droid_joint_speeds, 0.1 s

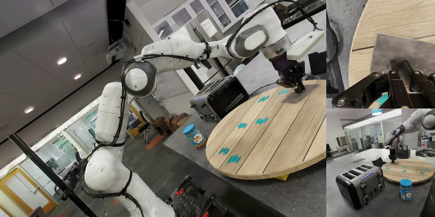R joints -11 48 -11 -72 13 119 -110, 714 -227 71, 1 5 -100, -99 11 -1, 15. Camera 112 -680 432, 27 95 -15, 72 -30 -62

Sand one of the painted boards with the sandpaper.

[-0.01, -0.15, 0.00, -0.26, -0.01, 0.11, -0.05, 0.84]
